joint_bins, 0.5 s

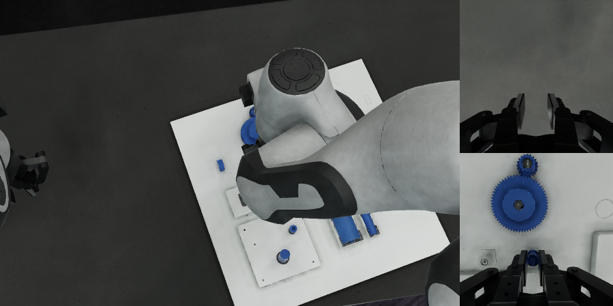R joints 7 17 8 -141 -8 158 -31, 458 -113 42, 0 -1 -100, 15 -99 1, 12. L joints 14 -10 -9 -148 -2 139 -48, 430 290 181, 0 0 -100, 18 -98 0, 26. Camera 157 26 1007, 31 -6 -95, -18 -98 0

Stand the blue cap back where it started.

129 131 127 128 127 130 129 0 128 128 128 128 128 128 128 79
